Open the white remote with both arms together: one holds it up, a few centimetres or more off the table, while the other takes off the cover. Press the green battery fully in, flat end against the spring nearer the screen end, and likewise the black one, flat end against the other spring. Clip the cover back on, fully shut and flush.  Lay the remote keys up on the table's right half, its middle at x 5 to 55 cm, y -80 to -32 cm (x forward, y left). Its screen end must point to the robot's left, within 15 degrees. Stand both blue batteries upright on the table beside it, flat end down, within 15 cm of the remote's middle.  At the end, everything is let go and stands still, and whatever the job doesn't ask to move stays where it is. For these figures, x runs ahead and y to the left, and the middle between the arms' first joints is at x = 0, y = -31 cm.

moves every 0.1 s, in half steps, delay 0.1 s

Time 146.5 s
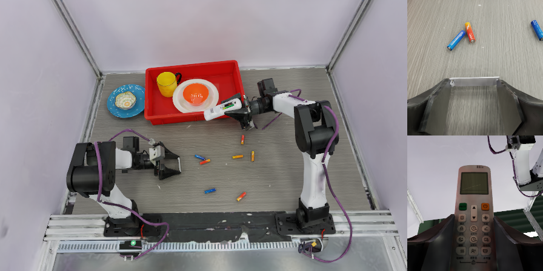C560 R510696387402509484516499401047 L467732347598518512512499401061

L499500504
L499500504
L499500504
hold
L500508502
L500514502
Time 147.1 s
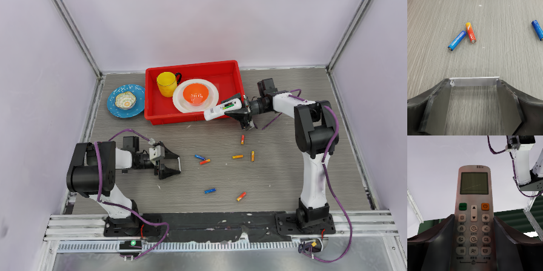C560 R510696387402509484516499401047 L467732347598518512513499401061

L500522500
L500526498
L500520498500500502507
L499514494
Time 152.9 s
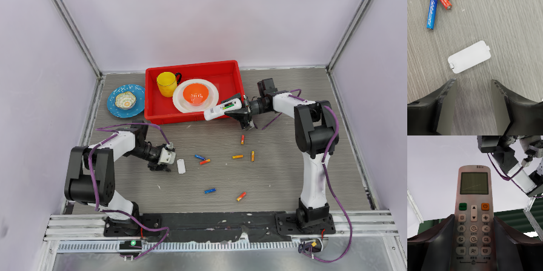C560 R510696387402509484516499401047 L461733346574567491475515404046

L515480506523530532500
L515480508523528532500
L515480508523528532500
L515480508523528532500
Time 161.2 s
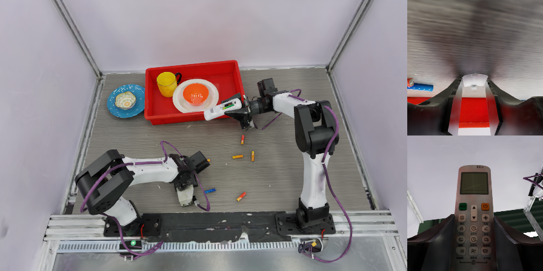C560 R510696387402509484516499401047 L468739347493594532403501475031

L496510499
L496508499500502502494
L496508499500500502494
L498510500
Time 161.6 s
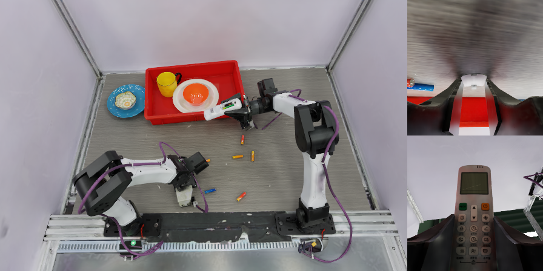C560 R510696387402509484516499401047 L468739347493594533403501477027

L500508500
L500508500
L500508500
L500508500498500500491
L500508500498500500491
L500508500498500500492
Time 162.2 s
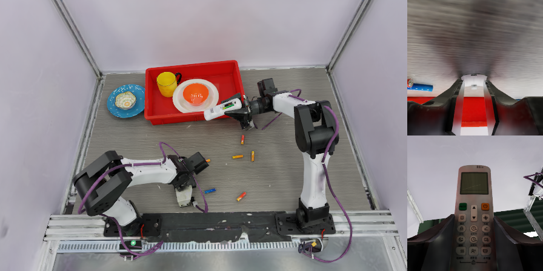C560 R510696387402509484516499401047 L468739347493594533403501477027

L500508500
L500508500
L500508500
L500508500
L500508500
L500508500
L500508500
L500508500
L500508500
L500508500
L500508500
L500508500
L500492500
L500474500
L500470500489492493490
L503468503482482487490
L505468512478472482490
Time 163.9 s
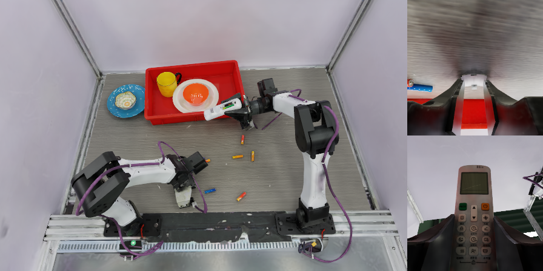C560 R510696387402509484516499401047 L468739345494596528403501476026

L505472512475466477490
L503478505469464476490
L502482500466464477490
L504484499464464477490
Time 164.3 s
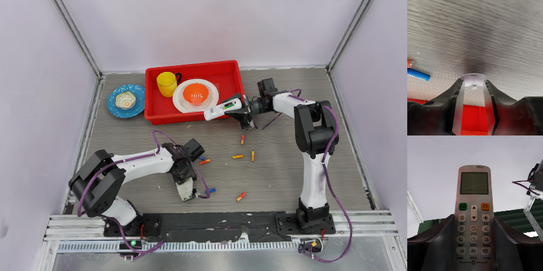C560 R510696387402509484516499401047 L468735347502599515408507462026

L506486499464464479490
L505488497462462478490
L505486497462462478490
L505486495463462476490
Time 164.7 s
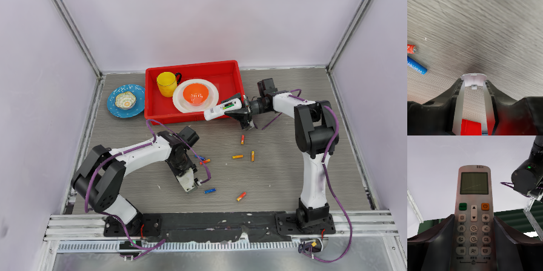C560 R510696387402509484516499401047 L468734347511599499416509446026

L507484496463462476490
L507484496463462476490
L509482496461462476490
L509482498461462476490
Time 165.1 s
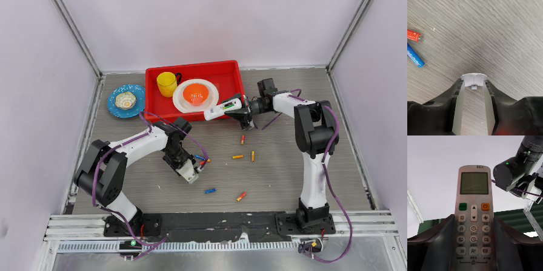C560 R510696387402509484516499401047 L467733347524596486428508431026

L511482498461462476490
L511484498466464471490
L513484497471464466490
L513484499478464462490
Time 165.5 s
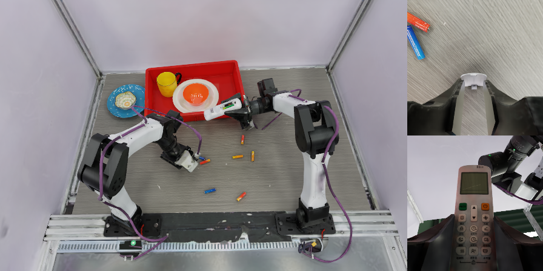C560 R510696387402509484516499401047 L467732348538589476441504419026

L515486497481464458490
L515488497486464457490
L517484504491464454490
L519484507491464454490
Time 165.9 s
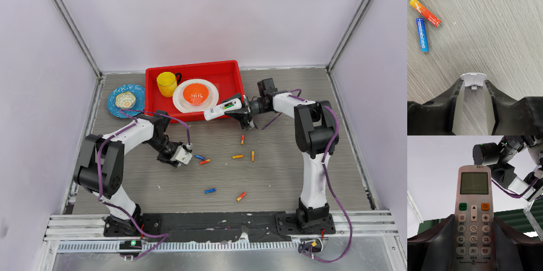C560 R510696387402509484516499401047 L467732347557579477456505410026

L518484509489464452490
L518486511489466452490
L518486511491466453490
L516486512491466453490
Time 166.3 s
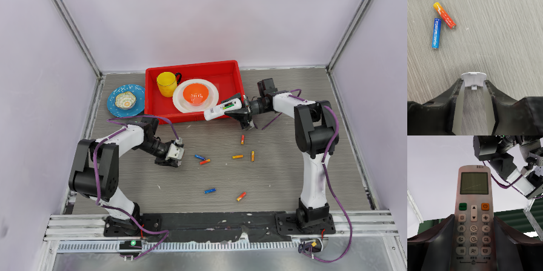C560 R510696387402509484516499401047 L467731347576563485474509404026

L514486512491466454490
L511486513491466454490
L510486517490466456490
L508486516492466457490
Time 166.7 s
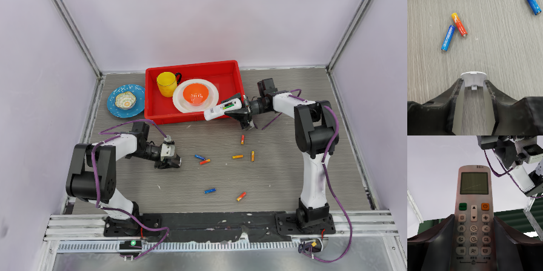C560 R510696387402509484516499401047 L468730347589545497493508401026

L507486520492466457490
L505486520492466457490
L504484524492466459490
L502484527495476472490
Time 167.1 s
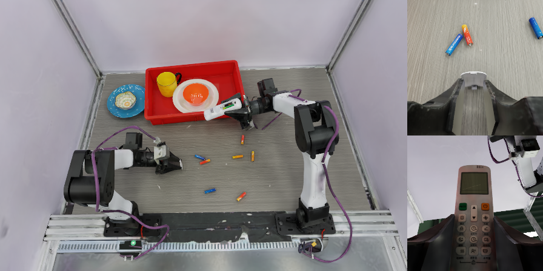C560 R510696387402509484516499401047 L469730346597524510510503401026

L501484529497484485490
L499484531500490492490
L498486526501494496490
L497490520
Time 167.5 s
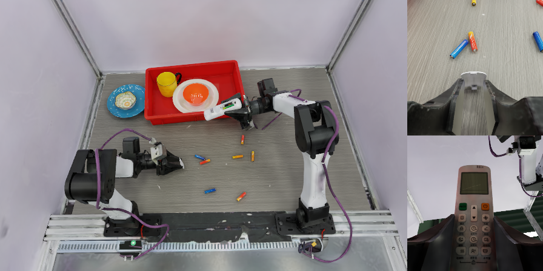C560 R510696387402509484516499401047 L470729347597516517517499402026

L499494514
L497494514
L499494512
L498496510
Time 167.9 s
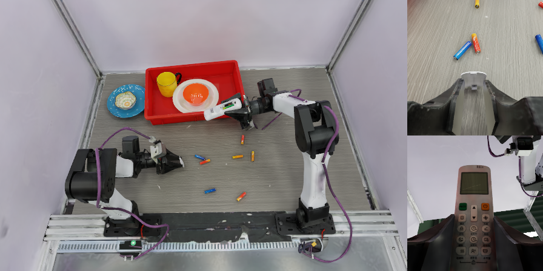C560 R510696387402509484516499401047 L470729348597516518519498402026

L500496508
L501496506
hold
hold
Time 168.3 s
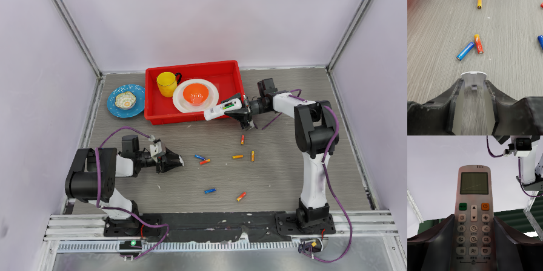C560 R510696387402509484516499401047 L470728350597515518519498402026

hold
L500504500503500497490
L500506500504500491490
L500510498503502486490
L500510490502502484490
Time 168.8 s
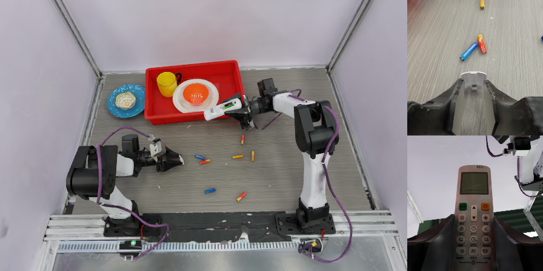C560 R510696387402509484516499401047 L469729351597514519520499402026

L503502488505504487490
L502502490504502493490
L500506490
L500508490
